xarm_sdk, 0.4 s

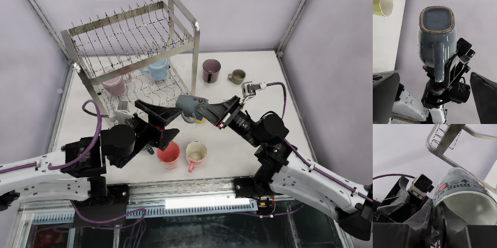R 171 -65 347, 62 74 26, 49 -10 -87, 8. L 137 10 333, 75 -63 -22, 17 -14 98, 90. Camera -155 -4 857, 47 -3 -88, -6 -100 0
right.set_servo_cartesian([170.8, -65.4, 347.5, -73.1, -25.1, -47.1])
right.set_gripper_position(72)
left.set_servo_cartesian([137.0, 9.8, 333.1, 102.5, 0.0, 49.9])
left.set_gripper_position(838)

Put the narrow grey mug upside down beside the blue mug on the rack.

right.set_gripper_position(0)
left.set_servo_cartesian([148.4, -11.7, 335.6, 101.4, 1.2, 48.7])
left.set_gripper_position(850)
